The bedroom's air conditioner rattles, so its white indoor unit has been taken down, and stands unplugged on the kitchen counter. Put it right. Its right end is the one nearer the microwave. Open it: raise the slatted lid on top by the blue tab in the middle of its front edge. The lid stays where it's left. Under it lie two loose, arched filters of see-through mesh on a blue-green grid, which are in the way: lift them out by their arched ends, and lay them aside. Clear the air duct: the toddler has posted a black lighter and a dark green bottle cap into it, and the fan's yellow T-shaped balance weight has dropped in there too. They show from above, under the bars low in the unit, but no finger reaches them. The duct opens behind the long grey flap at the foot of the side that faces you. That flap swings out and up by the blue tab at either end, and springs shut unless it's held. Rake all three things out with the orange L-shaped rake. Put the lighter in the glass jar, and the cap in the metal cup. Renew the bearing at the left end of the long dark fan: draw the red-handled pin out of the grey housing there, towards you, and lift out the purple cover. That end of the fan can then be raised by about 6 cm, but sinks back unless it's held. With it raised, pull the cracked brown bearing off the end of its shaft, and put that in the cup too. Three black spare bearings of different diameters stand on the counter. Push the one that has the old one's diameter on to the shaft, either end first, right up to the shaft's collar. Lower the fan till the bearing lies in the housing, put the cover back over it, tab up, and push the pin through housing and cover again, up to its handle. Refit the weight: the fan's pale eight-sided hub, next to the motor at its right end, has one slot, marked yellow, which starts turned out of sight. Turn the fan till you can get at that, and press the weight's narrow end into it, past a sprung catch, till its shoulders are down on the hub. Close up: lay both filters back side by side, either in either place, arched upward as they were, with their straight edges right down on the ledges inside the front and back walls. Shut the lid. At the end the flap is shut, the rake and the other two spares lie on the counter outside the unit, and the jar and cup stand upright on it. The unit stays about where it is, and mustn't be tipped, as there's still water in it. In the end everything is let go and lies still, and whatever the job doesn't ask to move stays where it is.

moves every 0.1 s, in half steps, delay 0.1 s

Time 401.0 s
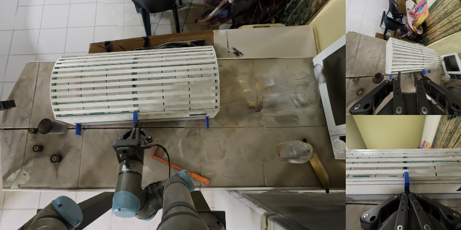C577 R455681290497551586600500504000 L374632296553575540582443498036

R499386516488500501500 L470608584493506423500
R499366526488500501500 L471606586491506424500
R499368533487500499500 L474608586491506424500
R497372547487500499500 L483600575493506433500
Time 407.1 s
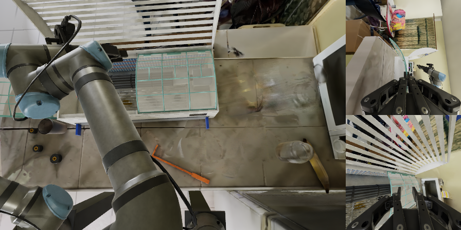C577 R451647338573557537561421501035 L300683333595510531510401501003

R493594443488508437500 L502550499
R492582452491506444500 L500540500
R495556466494504462500 L500528500496500508533
R495538476495502474500 L497526500493500515533
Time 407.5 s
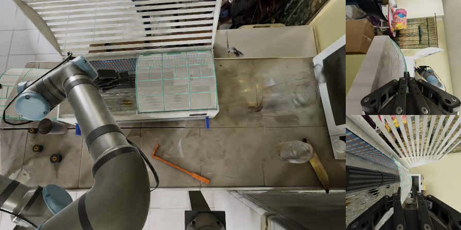C577 R450662329590530531530405505035 L300692333595510530510401501003

R498516491499502488500 L496524498491500522533
R498506497 L494522499491500522521
L494520499491500522508
L496518501491500519500
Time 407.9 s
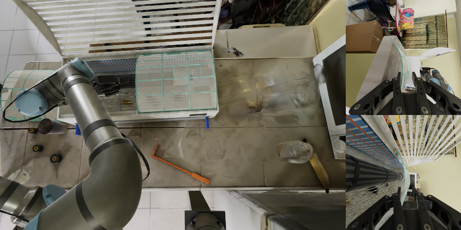C577 R449667326594519529519402506035 L299697333593524529523403507036

L497510500494500512500
L500504500498500507500
hold
hold
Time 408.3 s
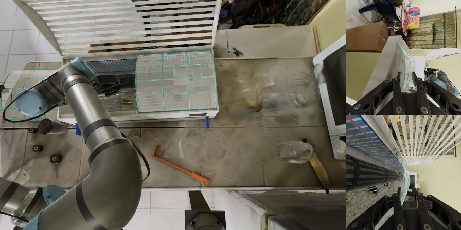C577 R449667326594519529518402506035 L298700333591531529529405510036

hold
hold
R512504503
R526506508
R547508513
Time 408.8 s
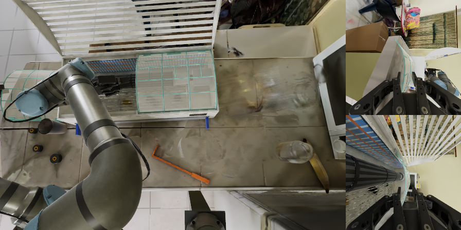C577 R450668326594519529518402506035 L298699333591531529530405509036

R555506517
R551506515
R541506512
R525494507502500496464
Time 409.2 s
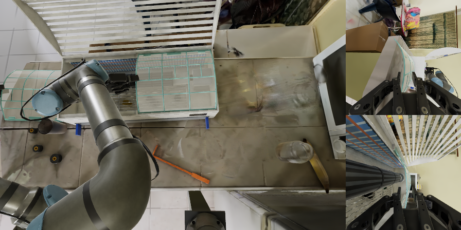C577 R459670329594519529518402506035 L298699333591531529530405509036

R515484504504500492464
R506474501507500490465
R506476501506500488480
R504478502504500489493
